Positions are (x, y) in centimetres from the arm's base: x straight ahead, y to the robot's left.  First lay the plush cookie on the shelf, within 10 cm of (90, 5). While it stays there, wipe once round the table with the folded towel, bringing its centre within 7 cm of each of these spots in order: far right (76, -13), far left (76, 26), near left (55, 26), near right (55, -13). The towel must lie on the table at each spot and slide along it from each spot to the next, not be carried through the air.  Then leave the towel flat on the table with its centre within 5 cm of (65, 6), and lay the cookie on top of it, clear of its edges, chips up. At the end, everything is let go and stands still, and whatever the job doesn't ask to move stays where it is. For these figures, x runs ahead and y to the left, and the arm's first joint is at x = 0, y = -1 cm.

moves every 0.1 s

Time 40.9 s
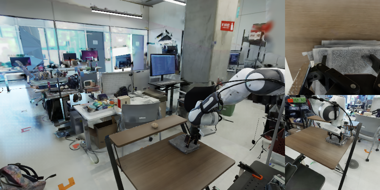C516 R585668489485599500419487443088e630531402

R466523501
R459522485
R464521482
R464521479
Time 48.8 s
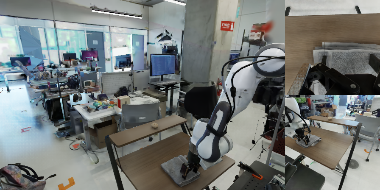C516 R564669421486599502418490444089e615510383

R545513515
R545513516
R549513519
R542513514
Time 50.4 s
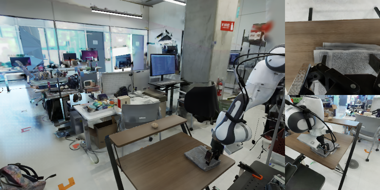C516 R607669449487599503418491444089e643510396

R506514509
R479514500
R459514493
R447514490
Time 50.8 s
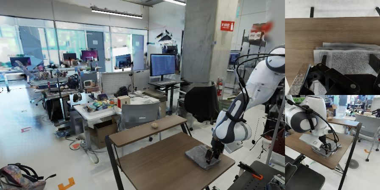C516 R606669450487599503419491443089e643510396

R442515488
R444515488
R447515489
R450515490
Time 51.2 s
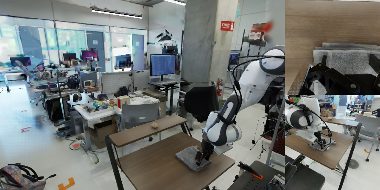C516 R589669446486599502420490441089e635512395

R452515491
R452515492
R451515492
R454515492
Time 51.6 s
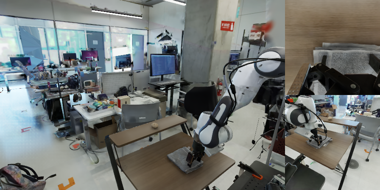C516 R575669443486599502420490441089e627513393

R465515494
R470515496
R475516497
R477516497
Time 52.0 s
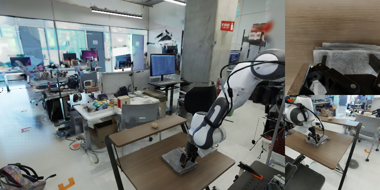C516 R567669442486599502420490441089e621515391

R478516497
R480516496
R482516496
R484516497
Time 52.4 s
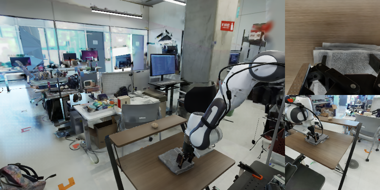C516 R562669441486599502420490441089e619516390

R486516497
R486516497
R487516496
R489516497
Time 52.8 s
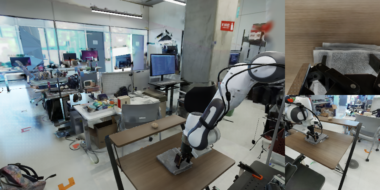C516 R560669441486599502420490441089e618516389

R492516497
R494516497
R495515498
R495515498
R496515498
R496515498
R496515498
R495503498
R495490498
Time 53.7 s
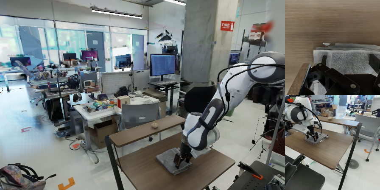C516 R559669441486599502420490441089e617516389

R494468500
R493446503500502500500
R487433519505502502500
R483429530508501503500
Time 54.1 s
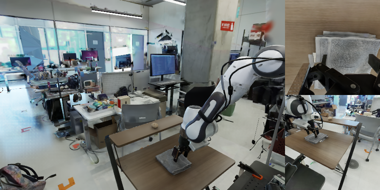C516 R555658446485599505420491441088e618510386

R481434538511501504500
R481442543513500504500
R478447549514500504500
R474450554515499504500
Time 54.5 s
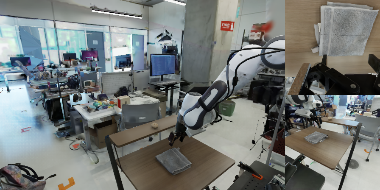C516 R550640458481597517420494440088e620504382

R473458552513499504500
R474466548511499503500
R475472545510500503500
R480483534507500502500
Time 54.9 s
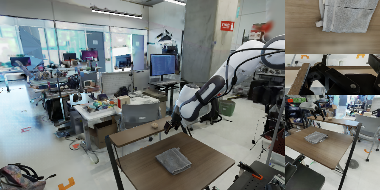C516 R544627471477593527421498439088e619504381

R478489534505500501500
R475492537504500500500
R472491543504500500500
R475494536503500500500
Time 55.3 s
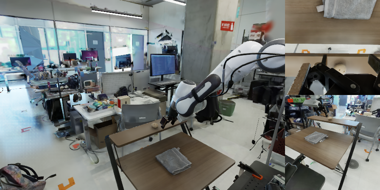C516 R539623480475592530421499439088e618507382

R474497536
R475500534
R475500534
R477501532
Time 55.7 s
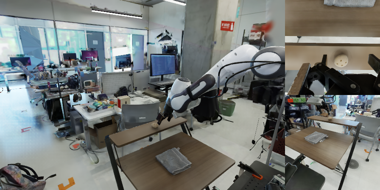C516 R534620488476592531420499440088e616512385

R479502528
R483503522
R485503519
R487503517
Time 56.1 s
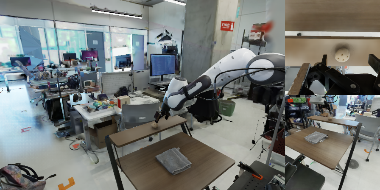C516 R531620493476592531420499440088e614517387

R487502516
R487502515
R488502514
R488503514
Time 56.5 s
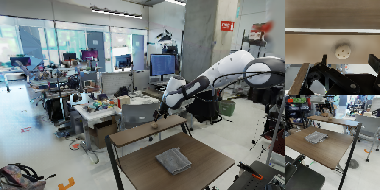C516 R529619495476592531420499440088e613520388

R489503512
R491504510
R492504507
R493504506
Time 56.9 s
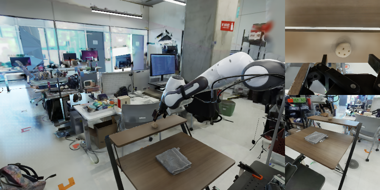C516 R528619497476592531420499440088e613522389

R494503505
R494503504
R496502503
R498501502
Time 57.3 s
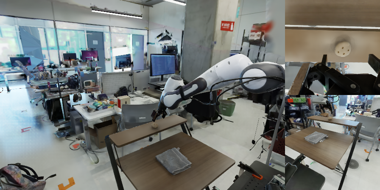C516 R526620498476592531421500439088e612524390

hold
hold
hold
hold
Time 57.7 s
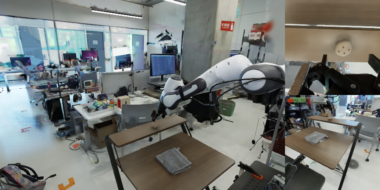C516 R526620498476592532421500439088e612525390

R501500498
R501500498
R501500498
R501500498
R501500498
R501500498
R501500498
R501500498
R501500498
R501500498
R501500498
R501499498
hold
R500498499
R500498499
R497508503
R494517508
R491525512
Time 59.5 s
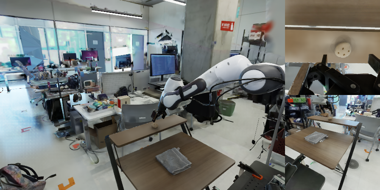C516 R526622498476592531421500439088e611526390

R488529515
R486529518
R485525519
R487519517
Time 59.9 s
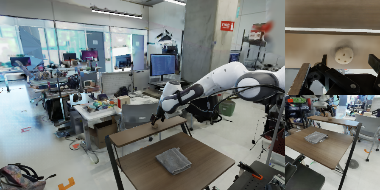C516 R525629499477592530421500439088e610533391

R488515517
R490513516
R490512515
R491513514
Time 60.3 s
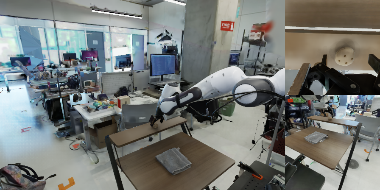C516 R523631501476592530421500439088e609538392

R491513514
R492513514
R493510513
R494508511
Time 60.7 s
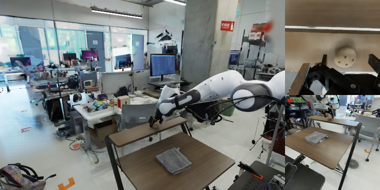C516 R522633502476592530421500439088e609542393

R495506510502500501460
R496505509502500501460
R497504509502500501460
R498504509502500501460
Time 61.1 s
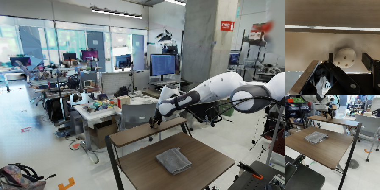C516 R522635502477592530421500439062e608544393

R498503509502500501460
R497498509502500501460
R495492509502500502460
R497490507502500502460
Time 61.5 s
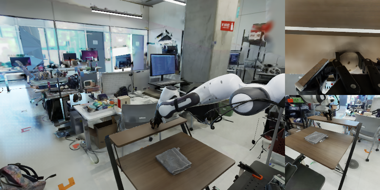C516 R522636503477592530421500439040e608546393

R497490507502500502460
R498490507502501501460
R498490507
R498490506
R497490506
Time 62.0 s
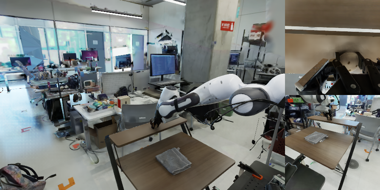C516 R522636503477592531421501439040e608546393

R497490506
R497491505
R497493504
R498496502
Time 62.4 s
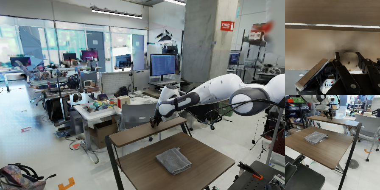C516 R521634504476592532421501439040e608546393

hold
hold
hold
hold
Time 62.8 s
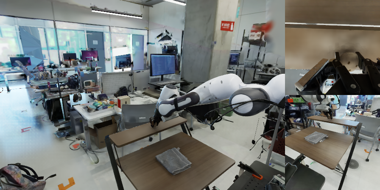C516 R521634505476592532421501439040e608546393

hold
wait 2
R500503500
R501506500
R500506500
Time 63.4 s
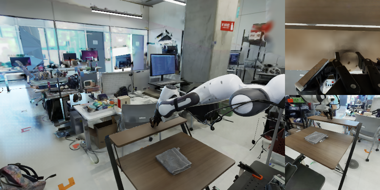C516 R521635504476592532421501439040e608547393

R500504500
hold
R500500501500499501533
R500499501500499501533
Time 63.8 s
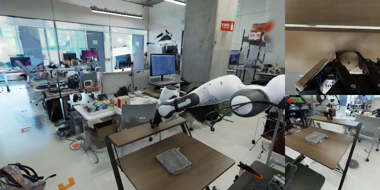C516 R521636504476592532421501439040e608547393

R500500501500499501533
R500500501500499501527
R500500501500499501517
R500500501500499501508
